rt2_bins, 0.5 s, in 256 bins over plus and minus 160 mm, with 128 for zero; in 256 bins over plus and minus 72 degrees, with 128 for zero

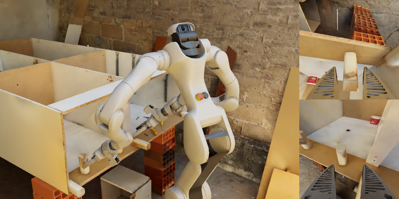R 391 57 168, 55 53 -65, 72 -70 4, 84. L 313 420 94, 66 37 -66, -53 84 -6, 80. Base. Camera -1198 945 1057, 80 -50 -34, -53 -85 0

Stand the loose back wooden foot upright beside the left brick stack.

0 128 128 128 128 128 128 74 98 112 152 128 129 128 82 128 128 128
